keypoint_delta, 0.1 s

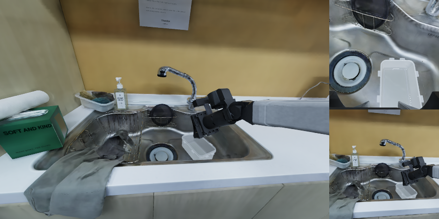R 183 318 396, -26 70 67, 91 -7 41, 50. Camera 311, 2 43 90, 100 -5 0

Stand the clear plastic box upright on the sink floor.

R499503501496502496504502500
